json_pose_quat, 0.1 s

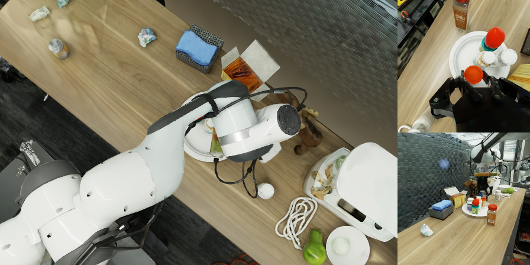R 630 -113 59, -23 27 -93, 79 61 -2, 51. Camera 451 -186 1212, 11 11 -99, 72 -69 0
{"arm": {"position": [0.630, -0.113, 0.059], "rotation": [0.167, -0.434, -0.882, -0.073], "gripper": 0.051}}

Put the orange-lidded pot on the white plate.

{"arm": {"position": [0.635, -0.115, 0.047], "rotation": [0.160, -0.433, -0.884, -0.074], "gripper": 0.011}}
